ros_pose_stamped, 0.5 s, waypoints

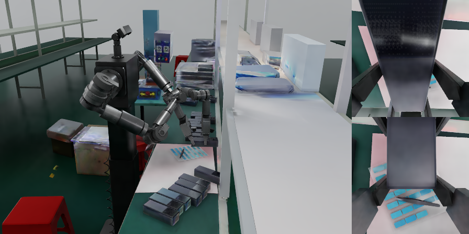R 436 38 82, 42 3 -91, 9 -100 0, 53. L 511 45 86, 0 0 -100, 8 -100 0, 64. Camera 521 -1774 903, -10 93 -34, 99 11 0
right_pose: {position: {x: 0.4360, y: 0.0382, z: 0.0823}, orientation: {x: -0.976, y: -0.043, z: -0.214, w: 0.008}}
right_gripper: {position: 0.0532}
left_pose: {position: {x: 0.5110, y: 0.0448, z: 0.0861}, orientation: {x: -0.999, y: -0.042, z: 0.001, w: 0.000}}
left_gripper: {position: 0.0645}

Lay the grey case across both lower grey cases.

right_pose: {position: {x: 0.4359, y: 0.0382, z: 0.0821}, orientation: {x: -0.976, y: -0.043, z: -0.213, w: 0.008}}
right_gripper: {position: 0.0717}
left_pose: {position: {x: 0.5109, y: 0.0453, z: 0.0863}, orientation: {x: -0.999, y: -0.042, z: 0.001, w: 0.000}}
left_gripper: {position: 0.0400}
